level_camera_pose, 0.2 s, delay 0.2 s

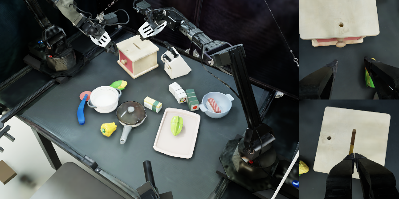R -26 743 1027, -47 79 38, 67 4 74, 0. L -152 773 973, 54 82 19, 55 -17 -82, 40. Camera 915, 0 75 67, 100 -1 0
R494686507453579538567504574000 L462693493554582519555483418040

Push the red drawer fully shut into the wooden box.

R508674499452577541568503573051 L472689501547586519557486419040
